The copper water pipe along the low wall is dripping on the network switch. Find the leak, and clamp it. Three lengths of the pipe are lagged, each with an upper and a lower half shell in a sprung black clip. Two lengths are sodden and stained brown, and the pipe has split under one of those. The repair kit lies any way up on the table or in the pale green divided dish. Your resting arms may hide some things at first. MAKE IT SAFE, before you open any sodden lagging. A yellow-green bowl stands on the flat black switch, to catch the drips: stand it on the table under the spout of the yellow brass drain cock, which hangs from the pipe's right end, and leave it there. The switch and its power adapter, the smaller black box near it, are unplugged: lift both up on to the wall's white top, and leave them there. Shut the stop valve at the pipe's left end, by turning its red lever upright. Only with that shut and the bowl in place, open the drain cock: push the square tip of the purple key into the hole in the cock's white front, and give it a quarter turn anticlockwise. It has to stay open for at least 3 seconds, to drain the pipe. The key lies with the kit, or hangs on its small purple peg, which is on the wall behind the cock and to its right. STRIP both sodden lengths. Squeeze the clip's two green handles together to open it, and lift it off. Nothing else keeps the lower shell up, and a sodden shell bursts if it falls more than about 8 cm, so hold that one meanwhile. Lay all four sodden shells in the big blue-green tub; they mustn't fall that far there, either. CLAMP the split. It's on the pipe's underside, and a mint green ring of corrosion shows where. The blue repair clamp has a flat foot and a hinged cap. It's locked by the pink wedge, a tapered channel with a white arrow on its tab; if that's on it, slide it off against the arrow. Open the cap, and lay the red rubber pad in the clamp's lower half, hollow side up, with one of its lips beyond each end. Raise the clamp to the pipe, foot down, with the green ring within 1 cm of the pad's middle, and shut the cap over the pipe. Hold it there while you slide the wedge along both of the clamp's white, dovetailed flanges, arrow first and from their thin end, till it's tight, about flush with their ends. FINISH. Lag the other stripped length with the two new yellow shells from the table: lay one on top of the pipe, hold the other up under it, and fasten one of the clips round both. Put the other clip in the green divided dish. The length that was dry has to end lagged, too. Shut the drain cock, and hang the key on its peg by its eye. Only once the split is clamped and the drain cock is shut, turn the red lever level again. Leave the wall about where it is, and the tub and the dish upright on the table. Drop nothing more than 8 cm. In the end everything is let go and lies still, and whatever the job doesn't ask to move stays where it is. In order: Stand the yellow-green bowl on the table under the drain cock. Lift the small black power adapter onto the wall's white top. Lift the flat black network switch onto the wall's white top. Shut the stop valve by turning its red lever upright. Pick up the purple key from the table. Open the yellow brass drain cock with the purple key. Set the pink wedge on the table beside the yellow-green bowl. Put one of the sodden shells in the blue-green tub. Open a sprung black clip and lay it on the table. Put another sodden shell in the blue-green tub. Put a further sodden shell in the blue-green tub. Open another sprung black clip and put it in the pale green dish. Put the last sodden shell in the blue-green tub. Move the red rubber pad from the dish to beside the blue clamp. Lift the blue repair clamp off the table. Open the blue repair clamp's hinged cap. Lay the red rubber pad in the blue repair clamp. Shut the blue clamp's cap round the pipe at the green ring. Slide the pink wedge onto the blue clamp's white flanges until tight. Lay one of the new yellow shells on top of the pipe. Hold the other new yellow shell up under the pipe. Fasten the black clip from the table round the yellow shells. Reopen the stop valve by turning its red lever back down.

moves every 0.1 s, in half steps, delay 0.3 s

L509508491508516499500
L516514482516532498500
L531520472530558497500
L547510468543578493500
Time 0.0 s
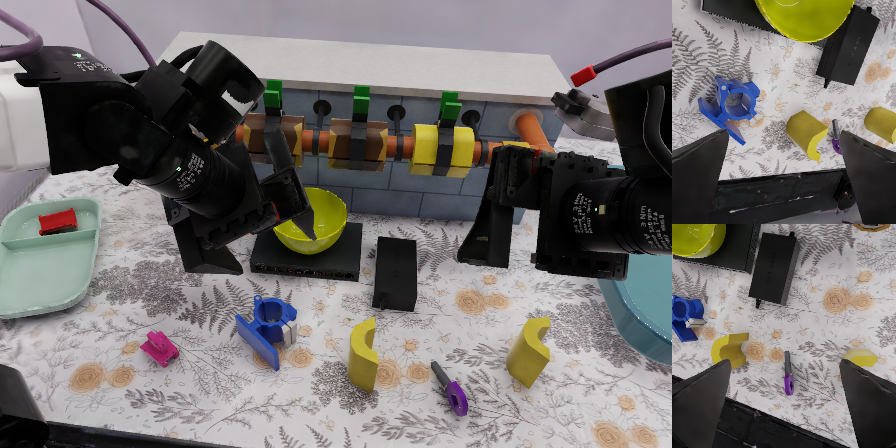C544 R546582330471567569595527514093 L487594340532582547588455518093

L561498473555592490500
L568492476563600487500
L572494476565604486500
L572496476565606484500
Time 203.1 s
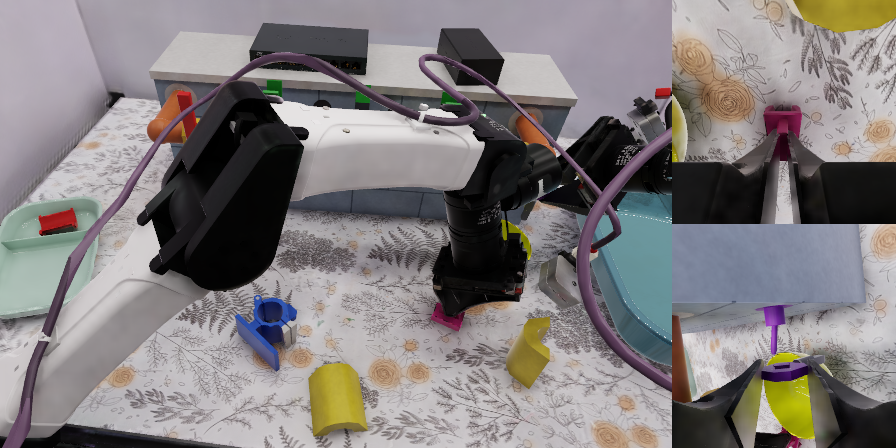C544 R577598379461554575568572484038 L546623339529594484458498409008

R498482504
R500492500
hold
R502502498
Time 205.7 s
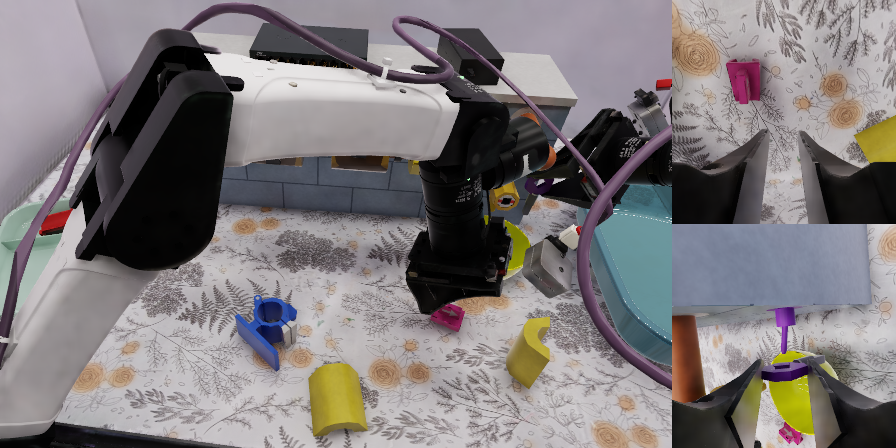C544 R577596379459554574568572486038 L536612334527595483458496409026

L414362538488474445533
L422364535487474441533
L438370535487472439523
L448374538486468435500
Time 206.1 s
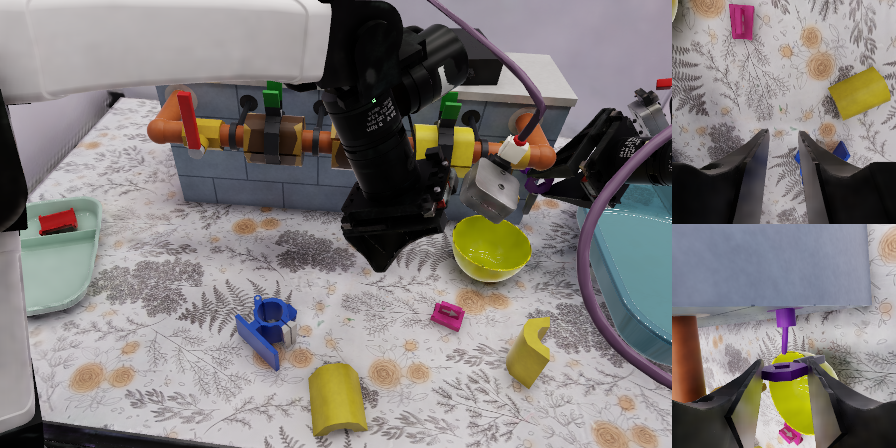C544 R577596379459553574568572486038 L518590336545588487469502405031

L464378551488462431500
L473378560490456427500
L486382568492462430500
L493386577495468436500
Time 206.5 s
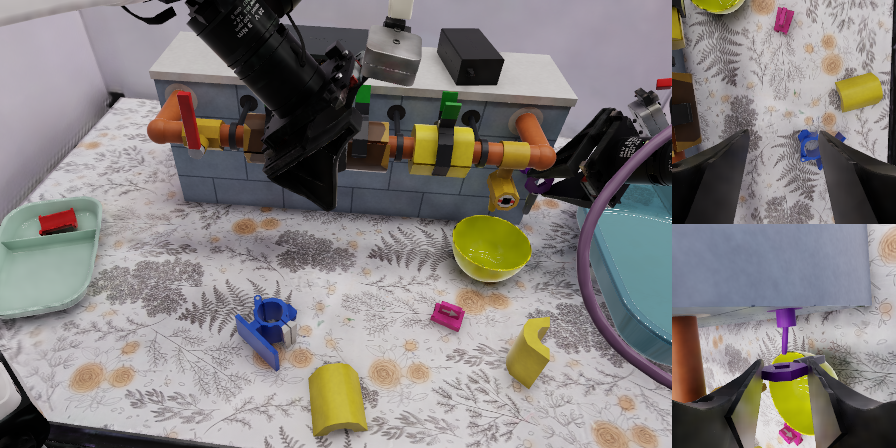C544 R577596379459553574568572486038 L504570344570572496489505401059

L505404580496486450500
L509426577496498464500
L515450577498514480500
L517472581499524490500
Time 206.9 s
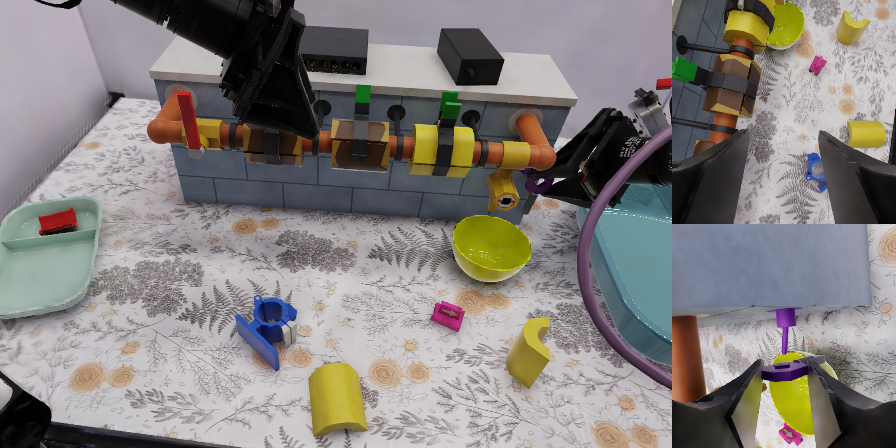C544 R577596379459553574568572486038 L498556354586549513514502401059

L517500575498532500500
L514522565495536507500
L517538542495532511500
L521548524495528513500
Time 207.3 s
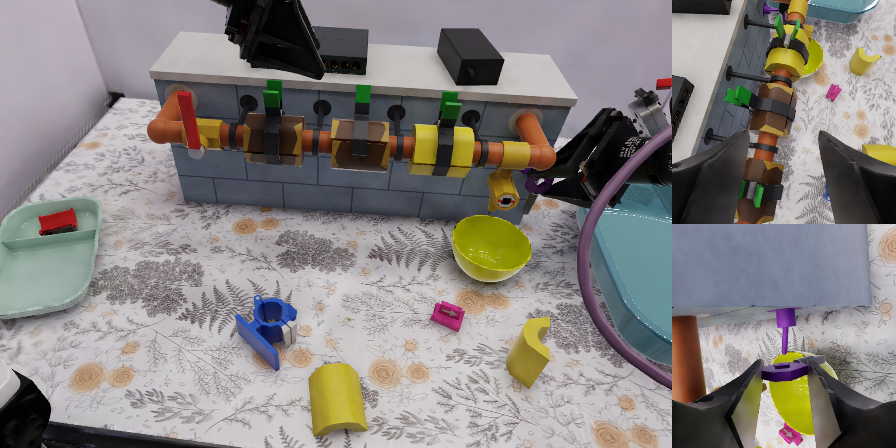C544 R577596379459553574568572486038 L500548368591540512513500401059

L521556508493524513500
L523554509495520509500
L519540504496516504500
L514528496496512502500
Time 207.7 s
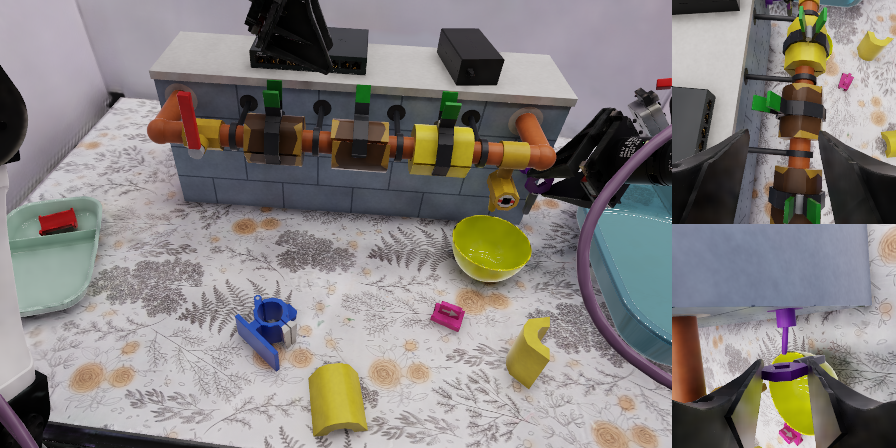C544 R577596379459553574568572486038 L502553378589546501502499400059

L511510495500508500500
L509498495502508498500
L512500497500506498500
L512500497500506498500
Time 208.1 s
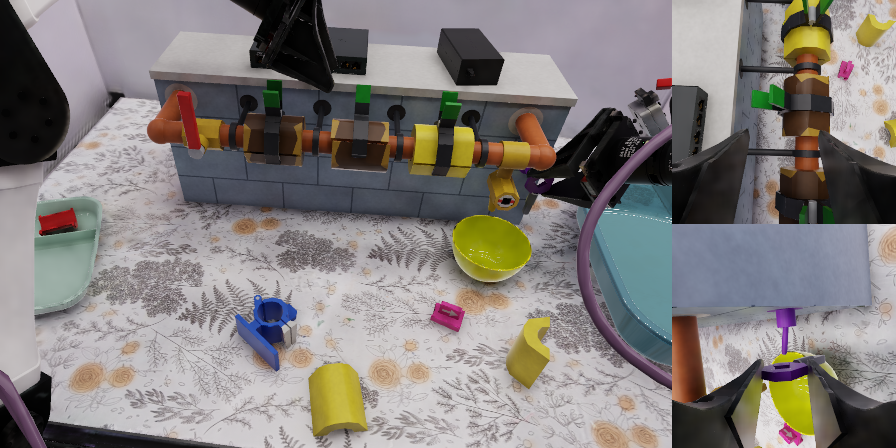C544 R577596379459553574568572486038 L504559380587549496497497400059

L510502497
L508506497
L504504498
hold
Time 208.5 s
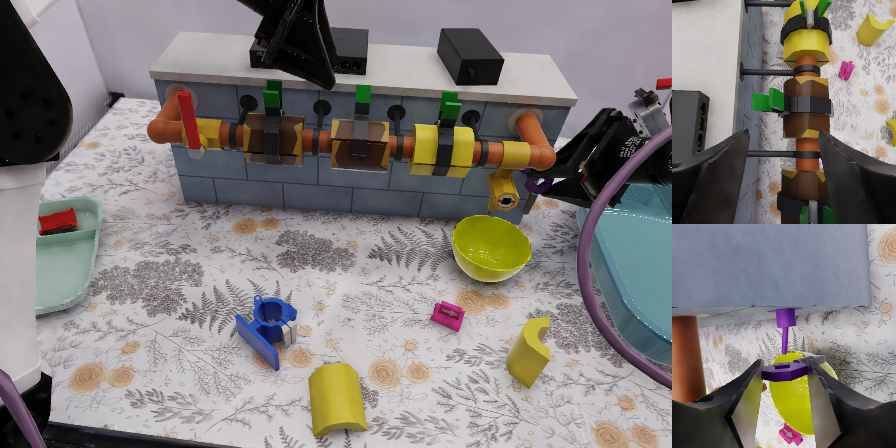C544 R577596379459553574568572486038 L504558380587549496496499400059

L502496498
L502494498
hold
hold
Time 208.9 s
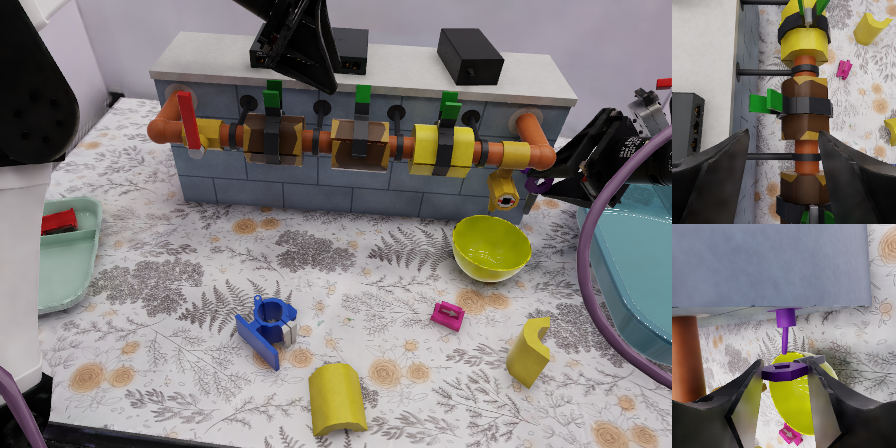C544 R577596379459553574568572486038 L505560380587549494494497400059

hold
hold
R500502502
R500502504
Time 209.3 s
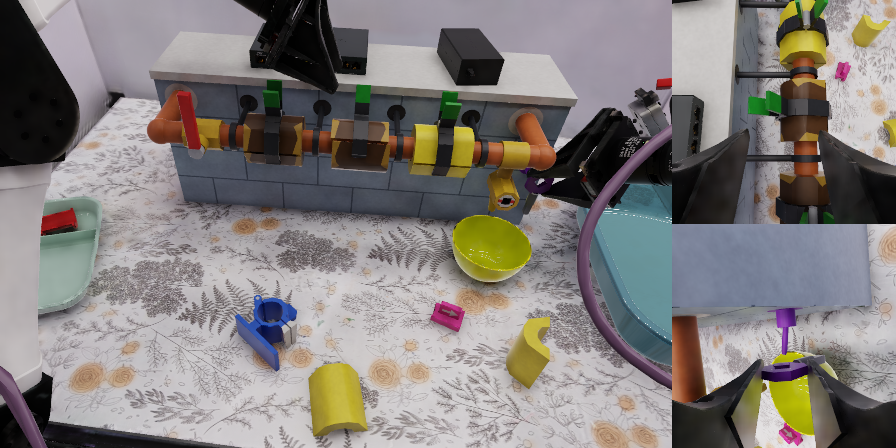C544 R577596379459553574568572486038 L505559379587549493494497400059

R501504506
R501504508
R501502510
R499502510
R499498508
R498498504
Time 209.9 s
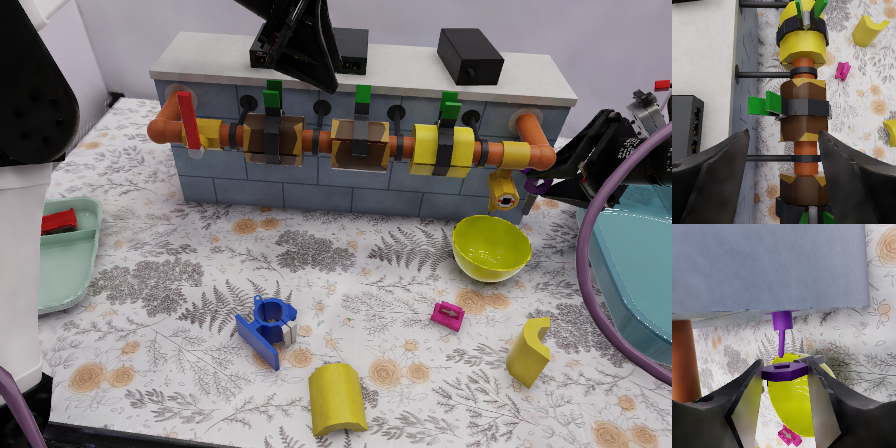C544 R577597380459554574568572486038 L505559379587549493494497400059

R498498502
R498496502
R498498502
hold
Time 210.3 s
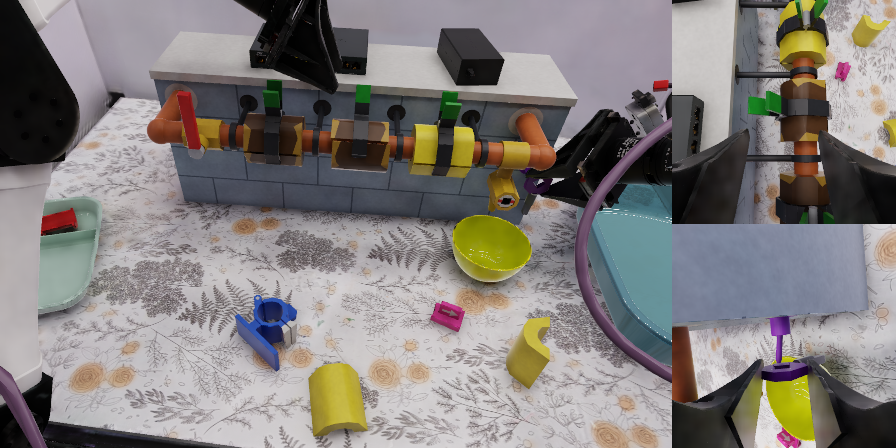C544 R578597381459554574568572486038 L505559379587549493494497400059

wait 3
R498500504
R499502508
R499502512
R499504512
R500504514
R500504514
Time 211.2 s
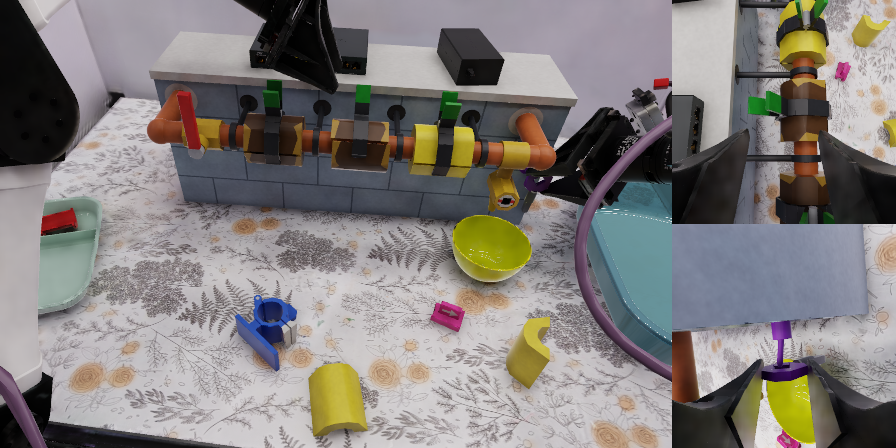C544 R578597382459553574568572486038 L505559379587549493494497400059

R500504516
R498508516
R497506510
R497506506
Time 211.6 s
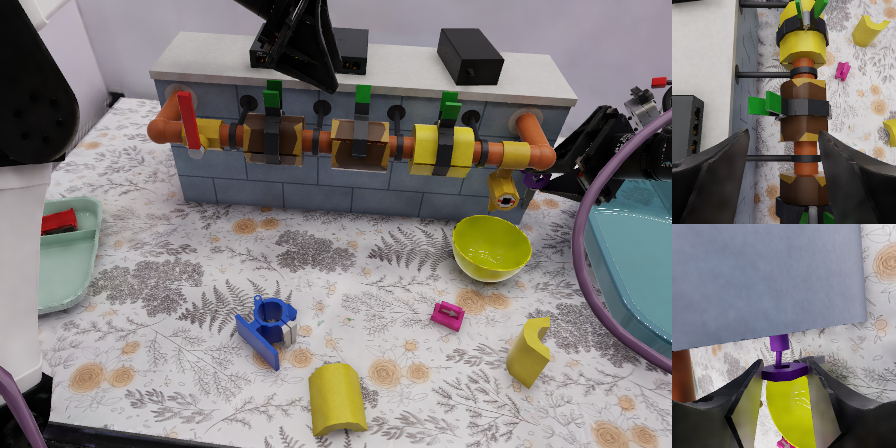C544 R579597384459553574568572486038 L505559379587549493494497400059

R496506500
R496504498
R496504498
R496504498
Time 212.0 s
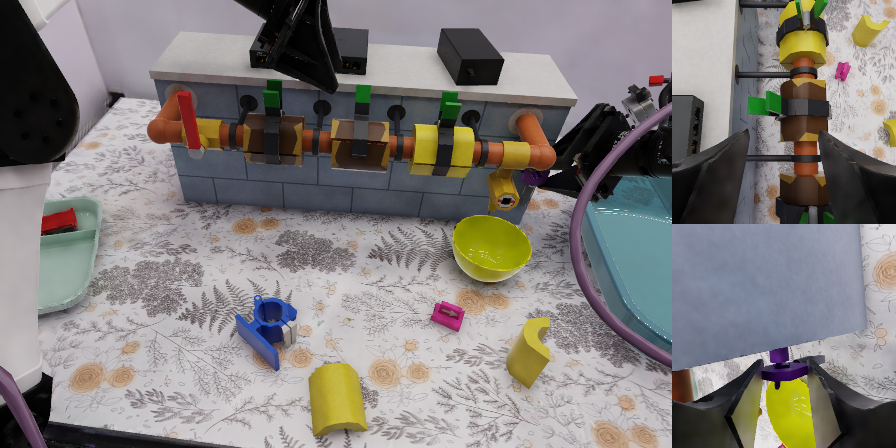C544 R579598386459553574568572486038 L505559379587549493494497400059

R496504498
R496504498
R498504498
R498502498
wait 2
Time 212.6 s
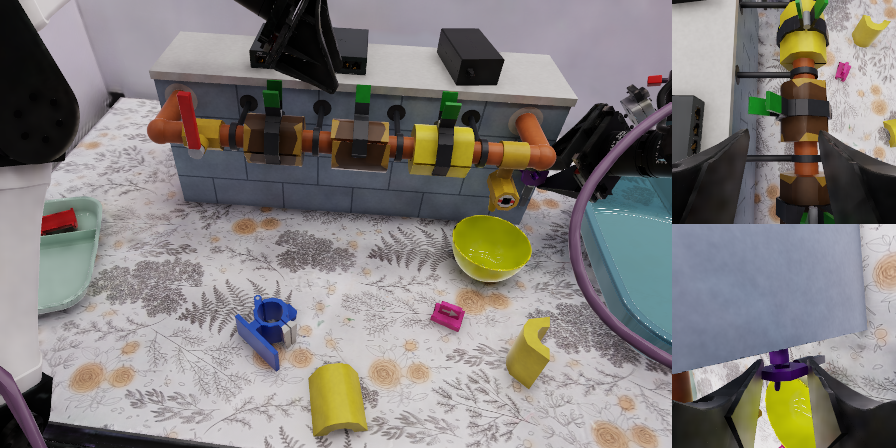C544 R578598386460553574568572486038 L505559379587549493494497400059

R500502498500500500515
R500502498500500500515
R500502498500500500514
hold
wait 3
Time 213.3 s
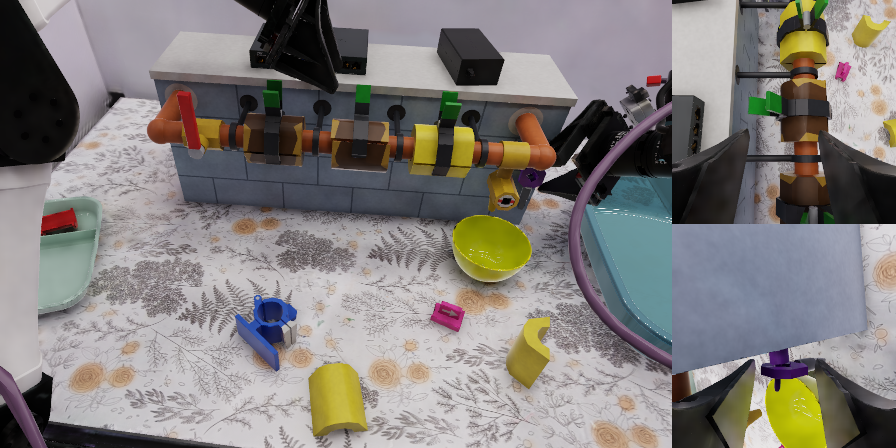C544 R578598386460553574568572486052 L505559379587549493494497400059

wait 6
R501502476494500503500
R503502455491498505500
R506496451493498505500
R507480453494498505500
R515466452 L484482498501500494500
R518462446 L465464496503500488500
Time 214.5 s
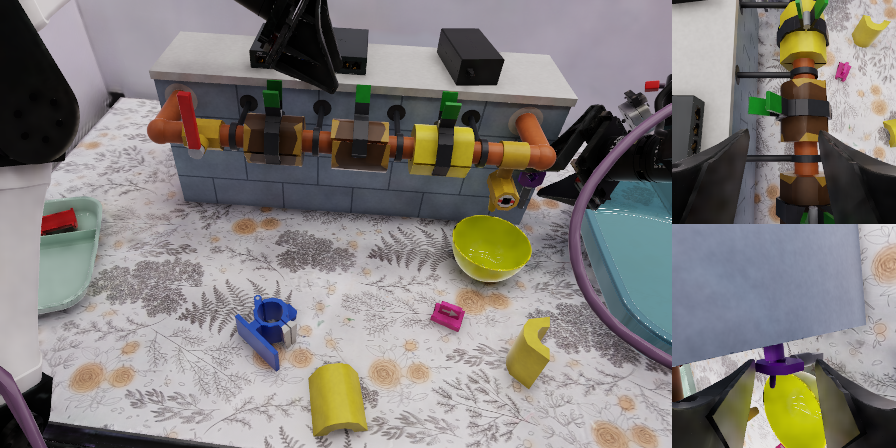C544 R578600384459555573568572484052 L505559379587549493494497400059

R520474427499500492500 L455452497504500481500
R522484413500504484500 L450446500503500477500
R511500382502508464500 L450458502499502478500
R508508362506512447500 L458474501494504481500
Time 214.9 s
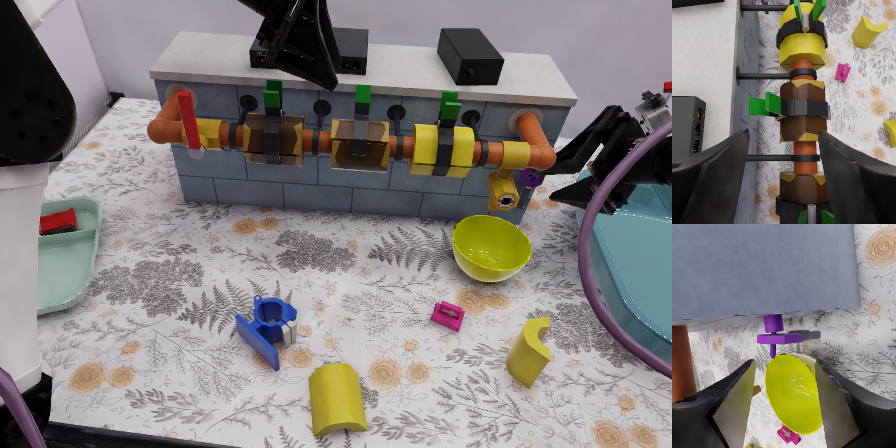C544 R581596379460554574567572483052 L504557379588547494494499400059

R498512357507510437500 L462492504488506481500
R491510366508506431500 L463498508486506482500
R462508382504494431500 L465500508488506481500
R443512386498488432500 L467506508486506483500
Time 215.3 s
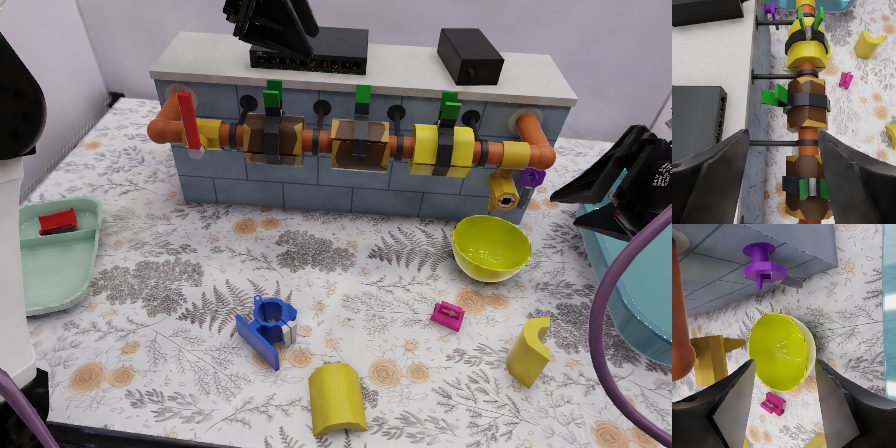C544 R581595361472557577577561483052 L497549380592539497496503400059

R417492407497484436500 L479514506484506488500
R407472426497484442500 L489516505487504491500
R404472451492492447500 L494522505487504493500
R406460475493504453500 L496524504487502495500
